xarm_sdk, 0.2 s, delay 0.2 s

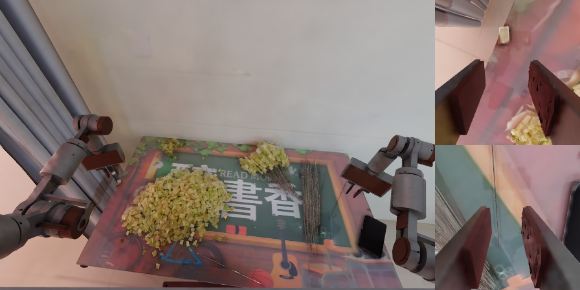R 515 -573 107, 0 0 -100, -65 -76 0, 22. L 609 474 107, 0 0 -100, 32 -95 0, 33. Base. Camera 61 0 884, 68 0 -73, 0 -100 0
right.set_servo_cartesian([515.5, -573.3, 107.0, 180.0, 0.1, -40.2])
right.set_gripper_position(223)
left.set_servo_cartesian([609.1, 473.6, 107.3, -180.0, 0.2, 18.7])
left.set_gripper_position(331)
base.move(0.0, 0.0, 0.0)

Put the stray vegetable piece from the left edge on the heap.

right.set_servo_cartesian([515.4, -573.1, 106.7, 180.0, 0.2, -40.2])
right.set_gripper_position(217)
left.set_servo_cartesian([609.0, 473.5, 107.4, -180.0, 0.2, 18.6])
left.set_gripper_position(333)
base.move(12.8, 0.5, 0.1)
